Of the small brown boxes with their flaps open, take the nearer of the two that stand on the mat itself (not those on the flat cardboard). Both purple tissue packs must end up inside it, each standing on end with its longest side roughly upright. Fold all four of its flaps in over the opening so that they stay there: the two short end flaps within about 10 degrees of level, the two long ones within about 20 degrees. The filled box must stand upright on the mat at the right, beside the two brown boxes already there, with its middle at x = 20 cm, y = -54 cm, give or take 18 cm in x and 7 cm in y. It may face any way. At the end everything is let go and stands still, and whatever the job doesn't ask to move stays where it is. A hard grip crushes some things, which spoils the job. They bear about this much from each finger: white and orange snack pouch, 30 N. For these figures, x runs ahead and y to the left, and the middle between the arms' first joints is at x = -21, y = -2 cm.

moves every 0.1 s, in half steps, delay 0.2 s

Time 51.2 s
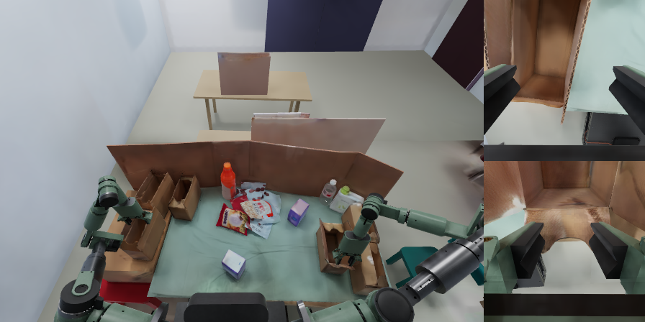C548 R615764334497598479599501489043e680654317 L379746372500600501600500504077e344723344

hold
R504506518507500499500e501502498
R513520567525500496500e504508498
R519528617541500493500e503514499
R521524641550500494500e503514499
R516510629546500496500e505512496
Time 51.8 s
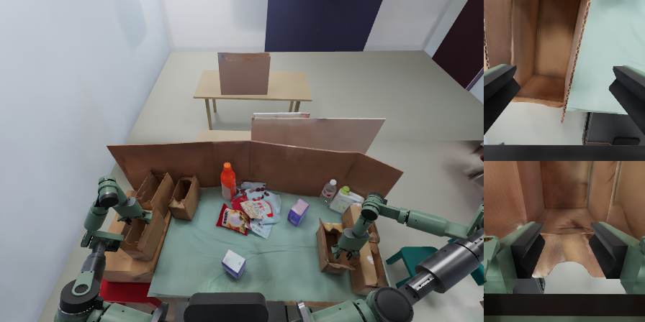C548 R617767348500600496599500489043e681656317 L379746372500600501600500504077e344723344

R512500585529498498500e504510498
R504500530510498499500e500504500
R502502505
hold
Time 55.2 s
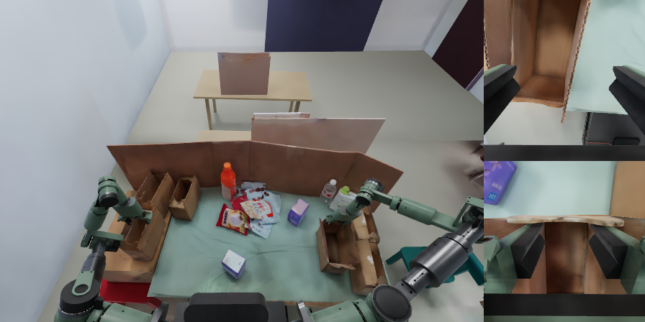C548 R621768386501598519600501490043e677658325 L379746372500600501600500504077e344723344

R503498520
R501500514
R499488506
R499476502e499484497
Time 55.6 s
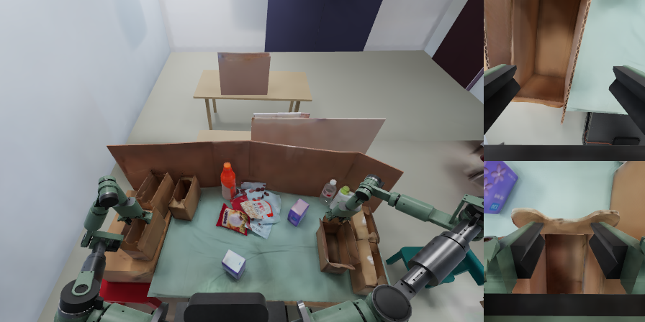C548 R621768390501598519600501490043e676658327 L379746372500600501600500504077e344723344

R500472504500498500532
R501472507500498500532
R500472509500500500523
R501474507500500500507
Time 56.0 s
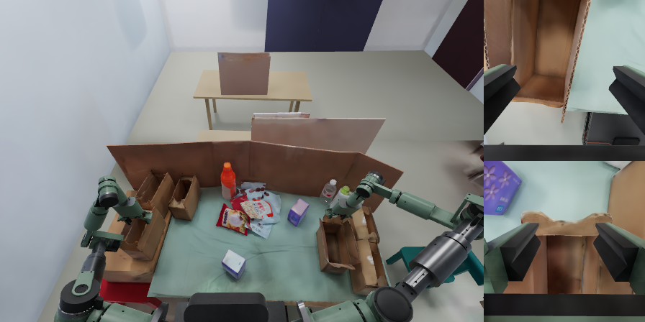C548 R621763391501598519600501491060e675657327 L379746372500600501600500504077e344723344

R500486504
hold
hold
hold
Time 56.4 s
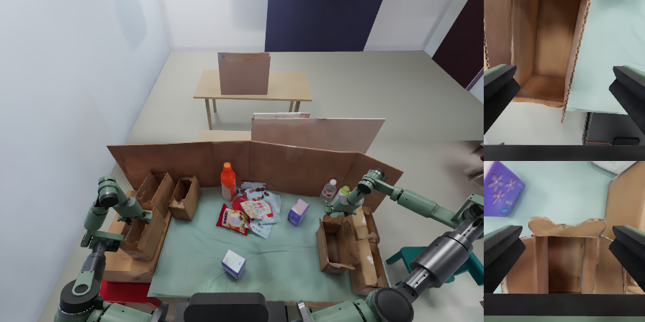C548 R621759392501598519600501491074e675656327 L379746372500600501600500504077e344723344

Re500500500
R498500503500494500500e499500502
R495500504499488497500e497500505
R493500508499484497500e494502510
R490498510498478496500e493502512
R487498511498474496500e488500516
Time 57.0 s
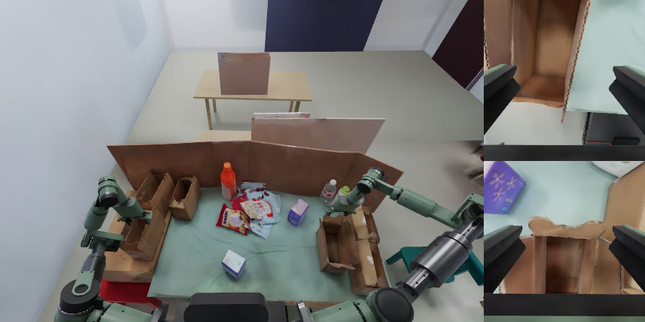C548 R621759393501598518600499498074e675656327 L379746372500600501600500504077e344723344

R484498512498468496500e488500516
R482496515496464495500e486502520
R479496516496462495500e484502523
R479498516498460496500e483502522
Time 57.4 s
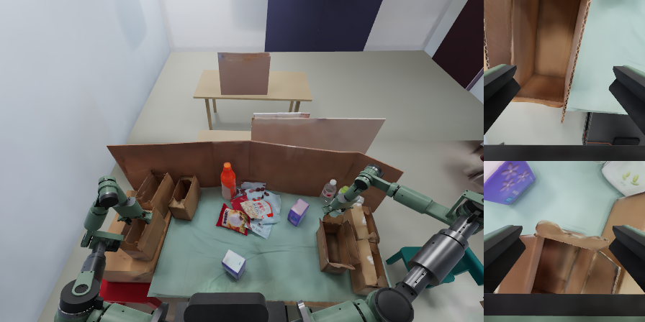C548 R618758396500599516597496524074e672656331 L379746372500600501600500504077e344723344

R477496517498458496500e483502522
R475496516497454494500e479502525
R475496516497452494500e478502527
R472494516496454495500e479502525
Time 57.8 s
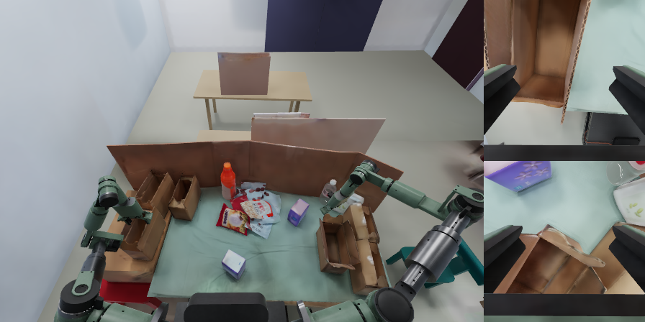C548 R613758399499599514586494551074e669656335 L379746372500600501600500504077e344723344

R472494516498454496500e477500524
R471494515497452498500e477500524
R472496514497452498500e477502524
R472496514498454496500e477502524
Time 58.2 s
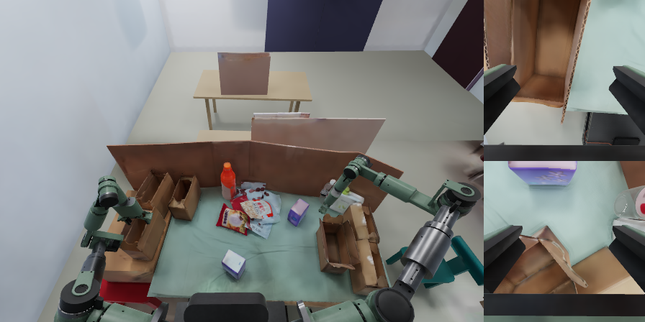C548 R607756402498599511560492579074e664657341 L379746372500600501600500504077e344723344

R472494514498456496500e476502523
R470494513498458499500e477500519
R473494510498460499500e481500517
R476496509498464499500e481502517
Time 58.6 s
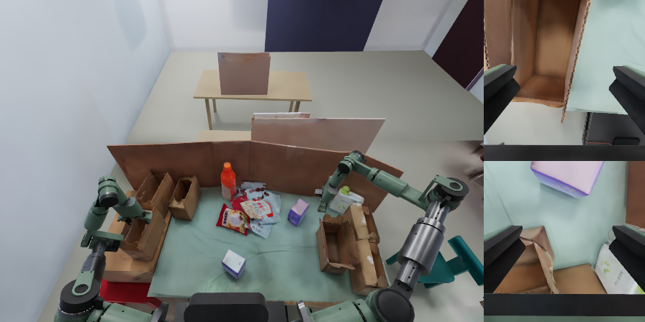C548 R600755406496600508524493597074e659657346 L379746372500600501600500504077e344723344

R477496508498468499500e482502515
R480496507498472499500e484500512
R484496505499476502500e487500511
R486498504499480502500e492500507
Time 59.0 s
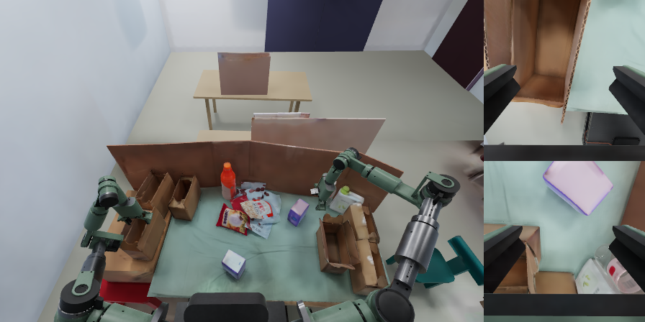C548 R596754407496600506501494600074e655657349 L379746372500600501600500504077e344723344

R489498503500486500500e491500508
R493500501500492500500e493500505
Re496500502
hold
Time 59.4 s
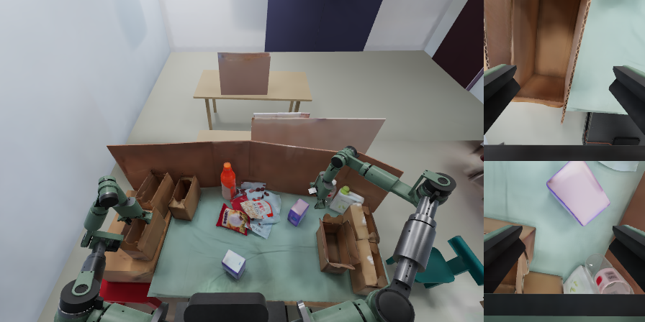C548 R593753408494600505487494599074e653657351 L379746372500600501600500504077e344723344

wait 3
R499502502499496497500e495500504
R494510506499488497500e488506509
R487520511499476497500e482512515
R482528515500466496500e473516524
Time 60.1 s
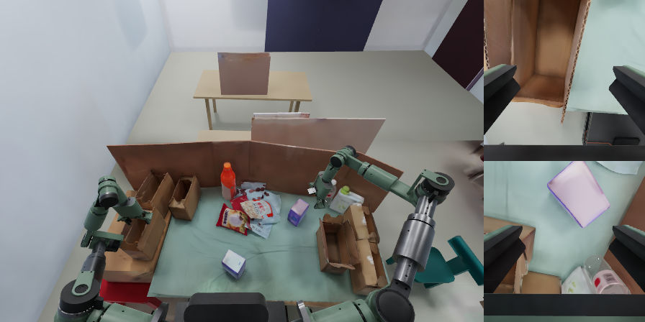C548 R592754408495600504483495598074e651658352 L379746372500600501600500504077e344723344

R478536518498458495500e466520527
R474542517498452495500e461526528
R472544514498452496500e461528528
R472544512498454496500e459528527
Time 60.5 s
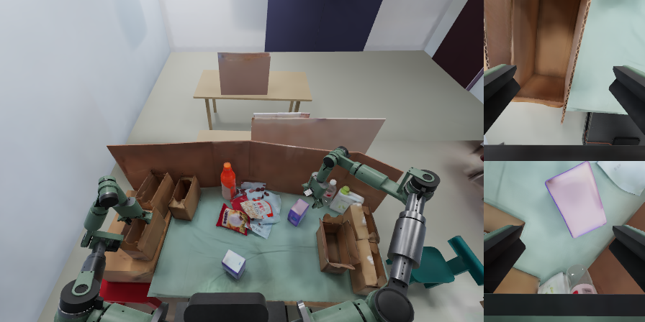C548 R589761412497600502453497588074e646662357 L379746372500600501600500504077e344723344

R473542510498456496500e461528524
R477538508498462496500e465526521
R484530505498472496500e471520515
R489518503499484497500e481512510
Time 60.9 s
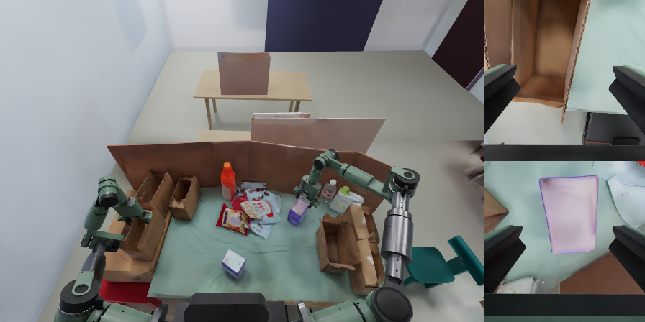C548 R583770414499600500427499568074e639667361 L379746372500600501600500504077e344723344

R495506502e491506504
hold
hold
hold
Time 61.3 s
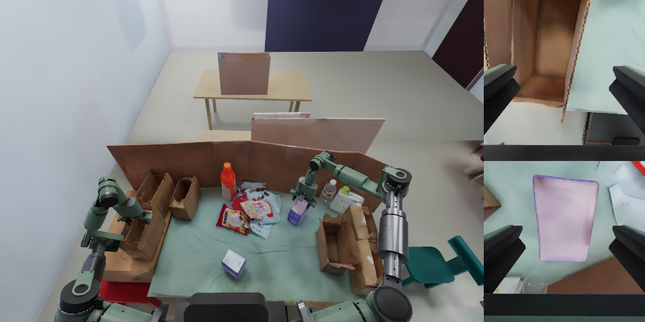C548 R582772415500600500422500563074e636669363 L379746372500600501600500504077e344723344

hold
R500512500498502499500
R503524499
R503528499500504500500
R503528499
R503528499500504500500
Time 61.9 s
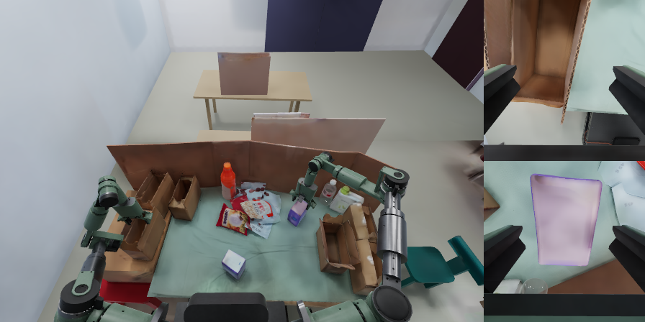C548 R582775415500600500423501564075e635670363 L379746372500600501600500504077e344723344

R500526500
R500524500
R501522498
R501514498
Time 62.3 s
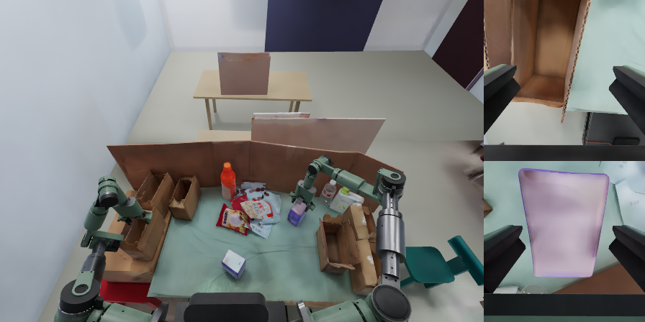C548 R582781415500600500424500565075e635673363 L379746372500600501600500504077e344723344

R500512500
R500514500
R500516500
R500514500
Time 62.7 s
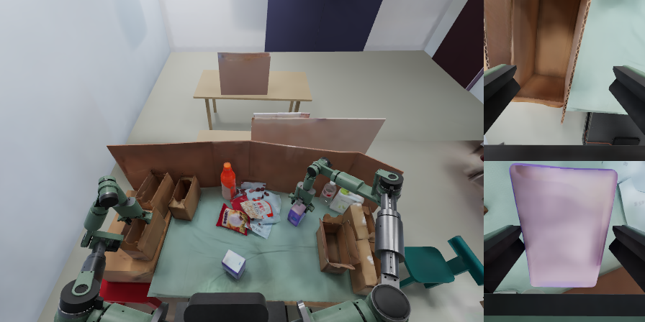C548 R582784415500600500424500565075e635675364 L379746372500600501600500504077e344723344

R500512500
R500506500500500500460
R501502498500500500460
R501500498500500500460
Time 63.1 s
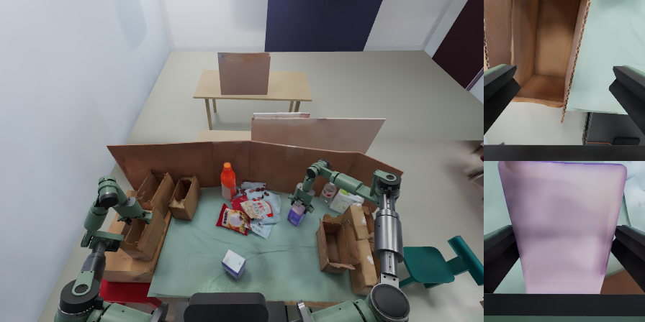C548 R582787415500600500425500566071e634677364 L379746372500600501600500504077e344723344

R500502500500500500460
R502502501500500500460
R499500502500500500460
R499488502
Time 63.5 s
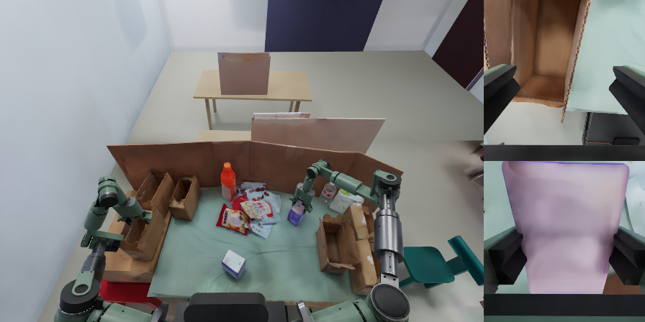C548 R582786415500600500425500566059e634676364 L379746372500600501600500504077e344723344

R500476500
R500472500
R500476500
R500488500
hold
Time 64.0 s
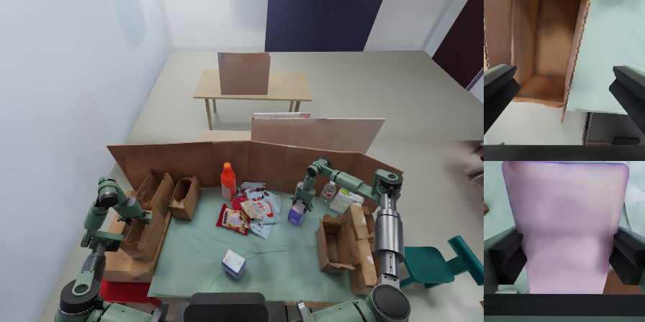C548 R582783415501600500424501565059e635675364 L379746372500600501600500504077e344723344

hold
hold
R499474493500502500490e507484495
R500406475499512502490e527446485
R507334447500520500490e549406466
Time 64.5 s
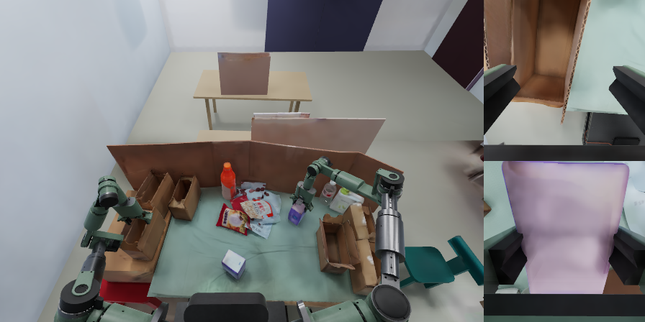C548 R582780414501600499425501566059e637670362 L379746372500600501600500504077e344723344

R521298418501524498490e563386446
R534306400503522495490e567392435
R545346404504520493490e560418435
R531408433503512495490e540452454
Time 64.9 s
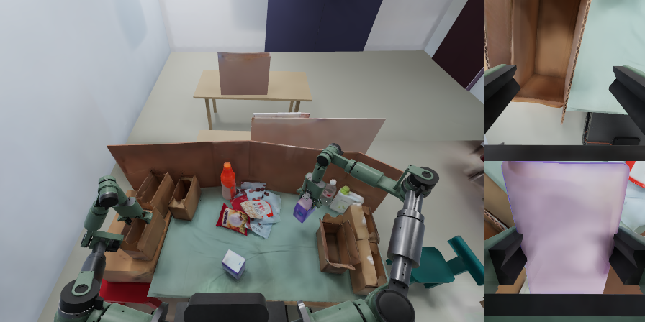C548 R585747400501600499436502577059e645655356 L379746372500600501600500504077e344723344

R512464475e515482481
R503494499
hold
hold
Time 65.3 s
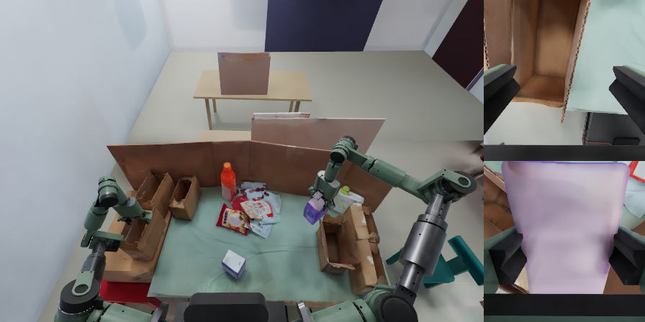C548 R590730389505600501442502582059e652645347 L379746372500600501600500504077e344723344

hold
R502500497e504500498
R508500486500508500490e512500491
R519502471501516498490e521500484
R529502461500522496490e526500478
R535504451500528496490e532502472
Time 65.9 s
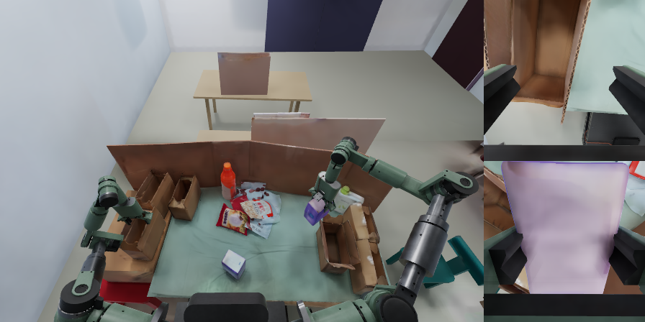C548 R592730387505600501446502584059e654645346 L379746372500600501600500504077e344723344

R538504441500532496490e538502466
R542506434500534496490e540502463
R545506433501536494490e540504458
R546506432501536494490e537504459
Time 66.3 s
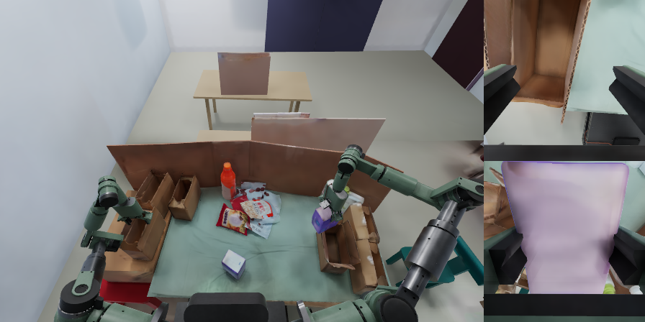C548 R600731373509600499470503595059e662646339 L379746372500600501600500504077e344723344

R543508432503534495490e537504459
R538508437504532493490e533506461
R534506444504528493490e526504466
R529506452503522495490e524504470
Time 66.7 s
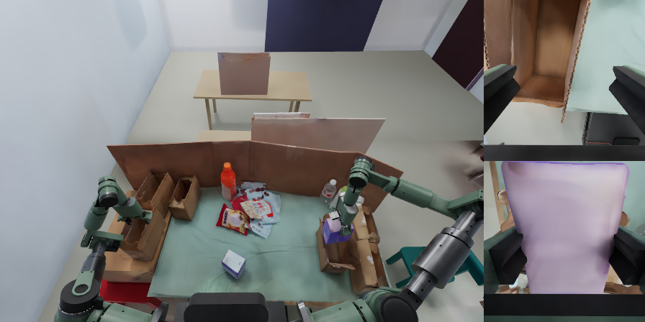C548 R608733361513599498494503600059e668646332 L379746372500600501600500504077e344723344

R521504466502518497490e518504476
R512504479501510498490e512502484
R504502493e507502492
hold
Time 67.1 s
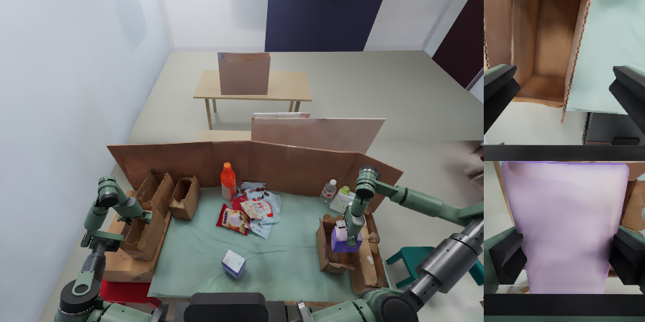C548 R614734352516599498510500600059e673647327 L379746372500600501600500504077e344723344

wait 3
R500512500
R500524500
R503528499
R503528499
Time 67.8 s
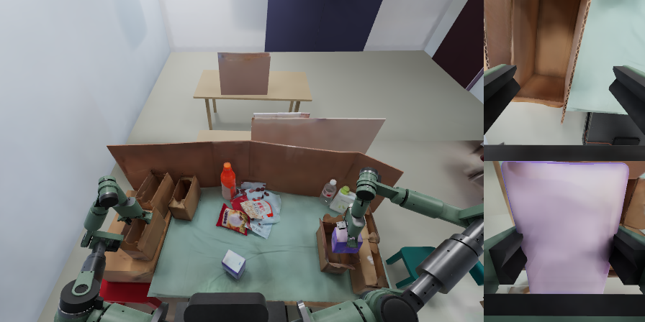C548 R614736351516599498510500599059e673648326 L379746372500600501600500504077e344723344

R500526500500502500490
R500526500
R501526498
R501528498e497492501
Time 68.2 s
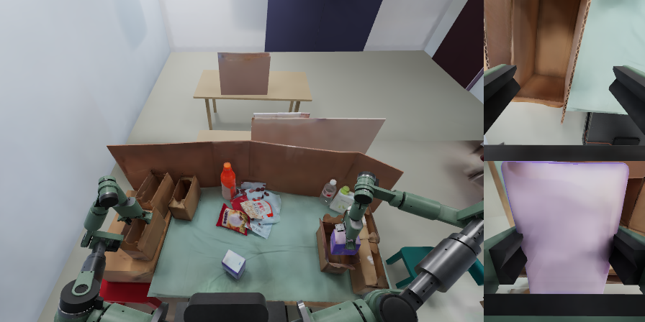C548 R614741351516599498511500599059e673649327 L379746372500600501600500504077e344723344

R500528500e496490502
R501526498
R500520500
R500518500
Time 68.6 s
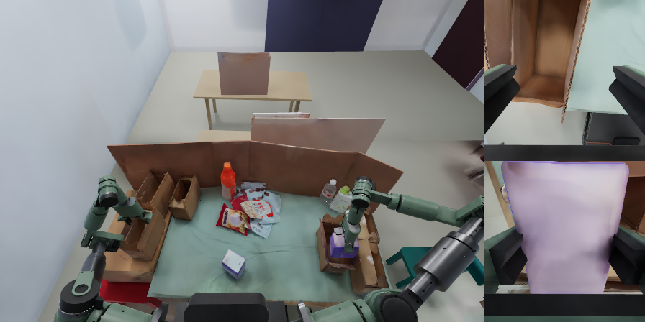C548 R615748351516599498511500599059e673648327 L379746372500600501600500504077e344723344

R496516500
R488514500
R490512501
R493510501e491488508
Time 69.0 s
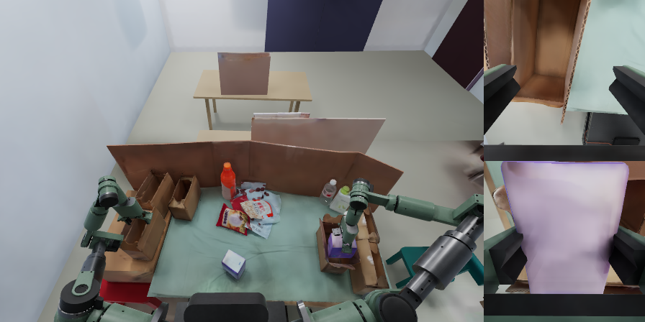C548 R614751351516599498512500599059e672649328 L379746372500600501600500504077e344723344

R500512500502502505490e506490485
R510516499501502510490
R514520499500500512490
R513522498500500512490
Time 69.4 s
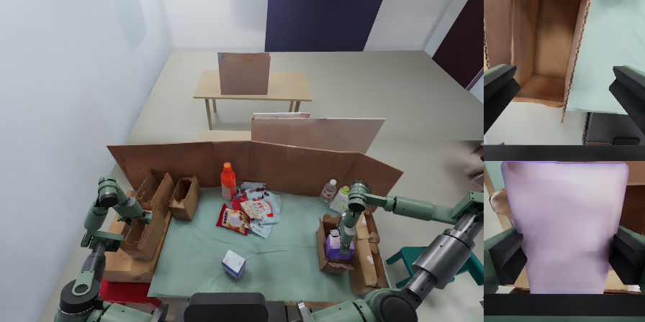C548 R613754351512599499512500599059e673648327 L379746372500600501600500504077e344723344

R514524496501502510490
R514524499502502513490
R514524499502500513490
R508514498501502507490
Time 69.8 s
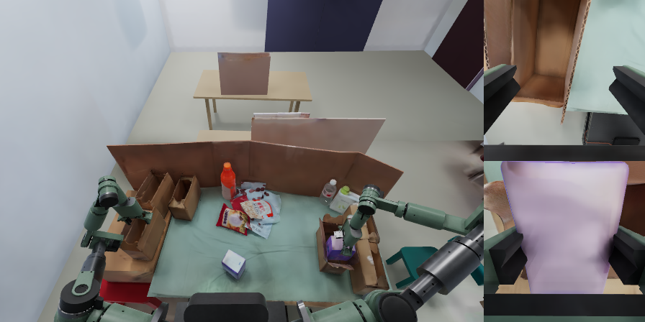C548 R615758351504600499512500599059e678650320 L379746372500600501600500504077e344723344

R504516498
R500524500
R500528500e490492517
R500528500e490490517
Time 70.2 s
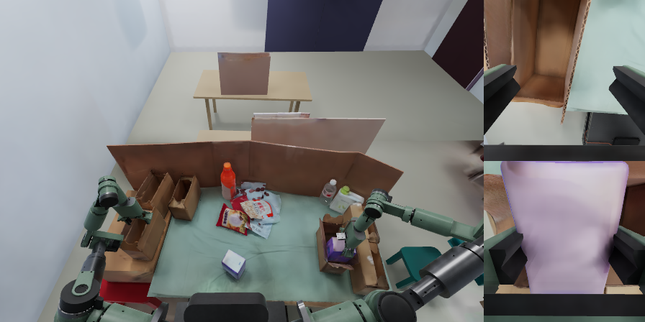C548 R617763351499600500512500599059e681651315 L379746372500600501600500504077e344723344

R501528498
R500528500
R500528500
R500522500
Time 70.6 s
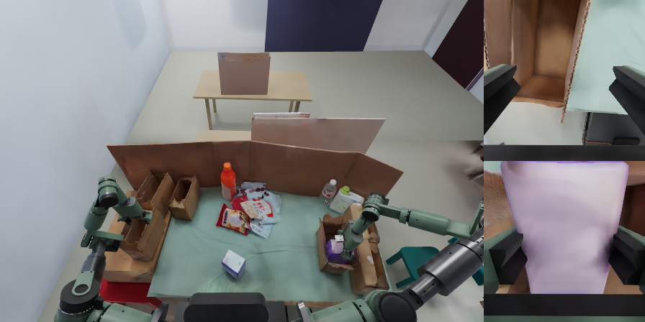C548 R617768351499600500512500599059e679651317 L379746372500600501600500504077e344723344

R498522499
R501526498
R501528498
R500528500
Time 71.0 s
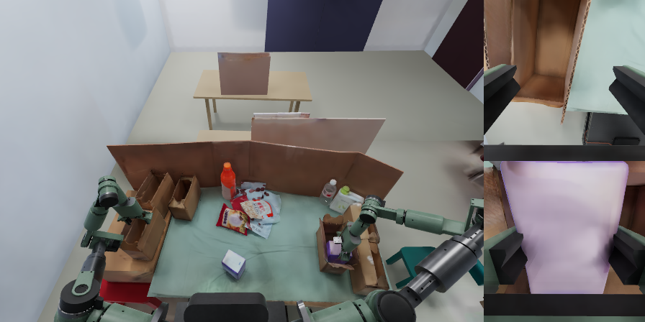C548 R617774351499600500512500599059e678652321 L379746372500600501600500504077e344723344

R500528500
R501528498
R499518497e488496516
R500510500e489492515
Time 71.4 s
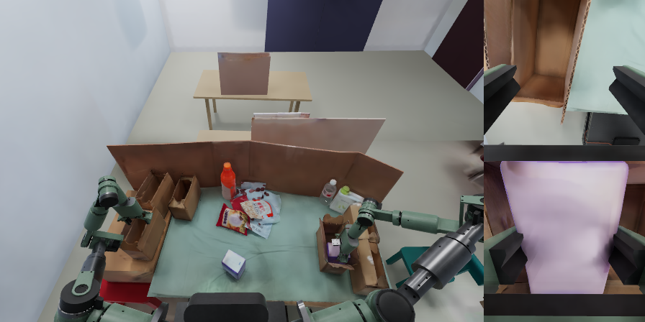C548 R617780351499600500512500599059e676653324 L379746372500600501600500504077e344723344

R502510501
R500512500
R499512502
R500506500500498500514
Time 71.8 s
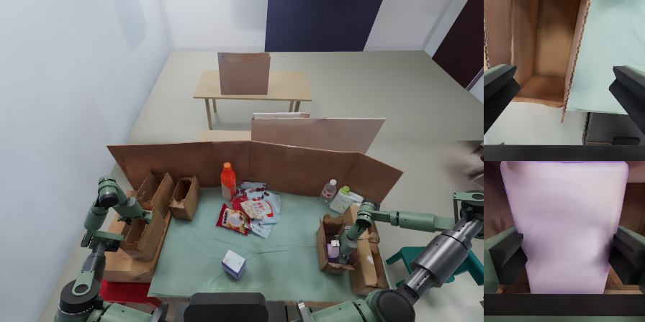C548 R617782351499600500512501599059e675652326 L379746372500600501600500504077e344723344

R500502500500498500512
R500500500500500500511
R500500500500500500505
hold
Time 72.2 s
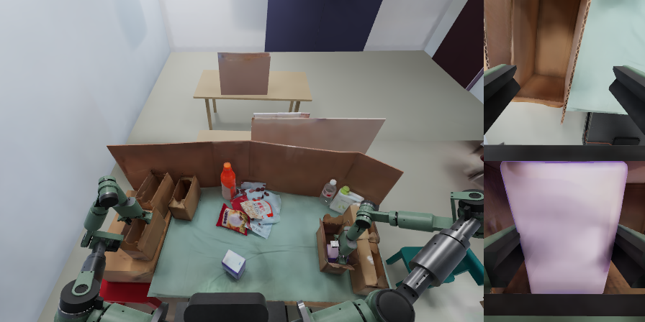C548 R617784351499600500512501599068e675653327 L379746372500600501600500504077e344723344

hold
hold
R500488500
R500476500
R499472502
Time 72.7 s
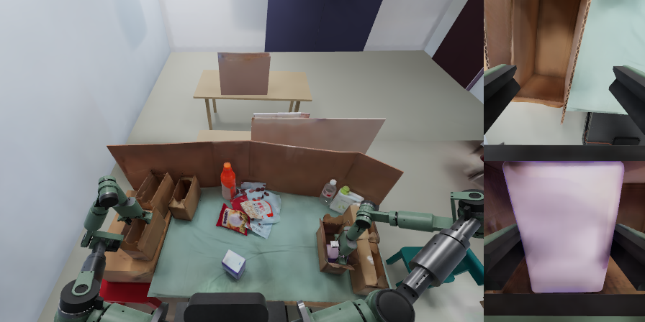C548 R617783351500600499512501599068e675652326 L379746372500600501600500504077e344723344

R499472502
R500472500
R500472500
R499472502
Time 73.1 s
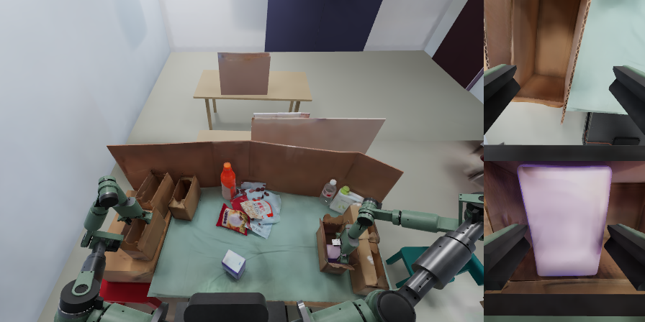C548 R617777351500600499512501599068e676651323 L379746372500600501600500504077e344723344

R499472502
R500472500e501486489
R500472500e501486489
R495472502
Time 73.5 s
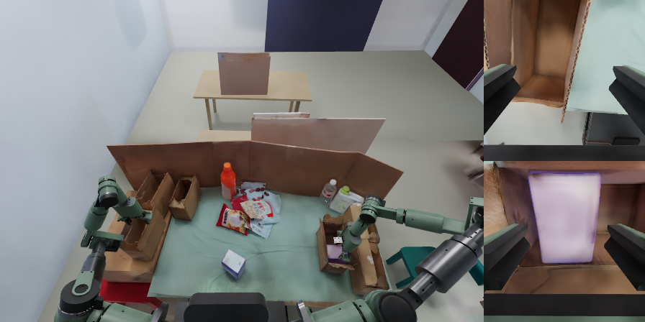C548 R617771351499600500512501599068e678649320 L379746372500600501600500504077e344723344

R492472502
R492472502
R493476501
R493476501500500500507
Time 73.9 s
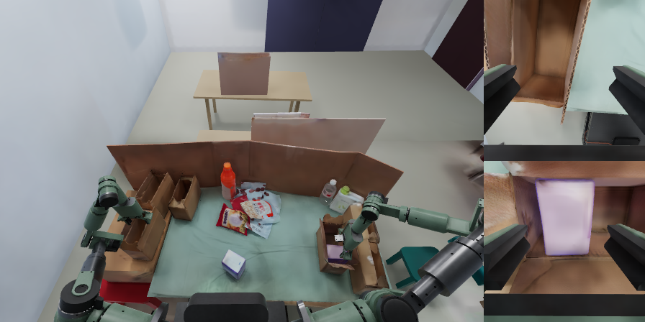C548 R616766351500600499512501599068e678647318 L379746372500600501600500504077e344723344

R493474501500500500507
R493474501500500500506
R493476501
R496486500
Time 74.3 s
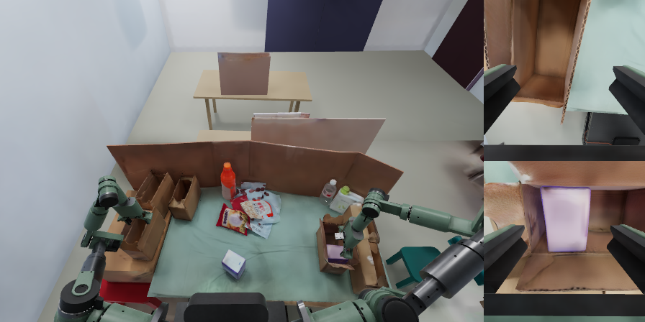C548 R615760351500600499511501599073e678646317 L379746372500600501600500504077e344723344

hold
hold
hold
R499500506501502498500e497498505
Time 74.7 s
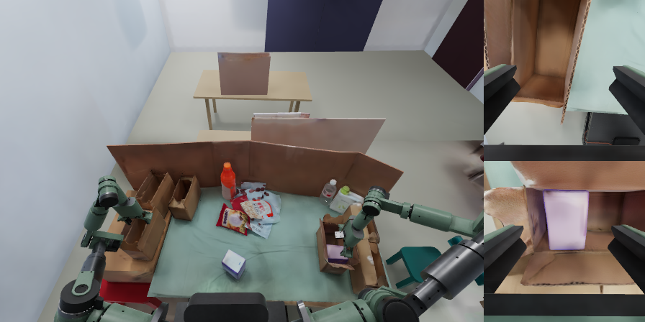C548 R614758351500600499511501599073e677646318 L379746372500600501600500504077e344723344

R492498518502504497500e487494523
R482496536503504495500e474490542
R469494551504504493500e457486563
R453494563505506491500e438486580
R434496568507508492500e422488593
